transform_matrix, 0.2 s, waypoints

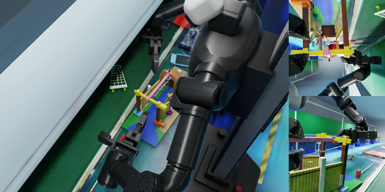R 290 -79 183, -48 86 -13, 16 -6 -99, 20. L 217 166 180, 7 -99 -12, -10 -13 99, 27. Camera -68 731 1265, 26 -50 -83, -89 -46 0
right matrix: 0.861 0.158 -0.484 0.290 0.498 -0.064 0.865 -0.079 0.106 -0.985 -0.134 0.183; gripper: 0.020
left matrix: 0.993 -0.098 0.066 0.217 0.053 -0.131 -0.990 0.166 0.106 0.987 -0.124 0.180; gripper: 0.027

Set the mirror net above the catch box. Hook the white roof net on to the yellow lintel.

right matrix: 0.884 0.204 -0.420 0.300 0.444 -0.090 0.891 -0.090 0.144 -0.975 -0.170 0.182; gripper: 0.060
left matrix: 0.984 -0.132 0.121 0.237 0.095 -0.193 -0.977 0.171 0.152 0.972 -0.177 0.180; gripper: 0.028
